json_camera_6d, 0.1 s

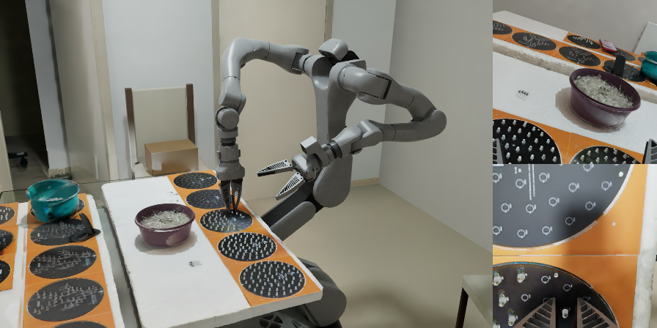R -54 161 1840, 5 97 23, 94 -12 32, 15. L 76 70 1661, -87 46 -18, -44 -56 70, 119. Camera 840, 0 -94 -34
{"right": {"position": [-0.054, 0.161, 1.840], "rotation": [-0.343, -0.204, 0.917, 0.938, -0.121, 0.324], "gripper": 0.015}, "left": {"position": [0.076, 0.070, 1.661], "rotation": [-0.221, -0.687, -0.692, -0.443, -0.561, 0.699], "gripper": 0.119}}

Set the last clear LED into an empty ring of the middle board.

{"right": {"position": [-0.052, 0.139, 1.830], "rotation": [-0.341, -0.173, 0.924, 0.938, -0.123, 0.323], "gripper": 0.015}, "left": {"position": [0.076, 0.070, 1.661], "rotation": [-0.221, -0.687, -0.692, -0.443, -0.561, 0.699], "gripper": 0.119}}
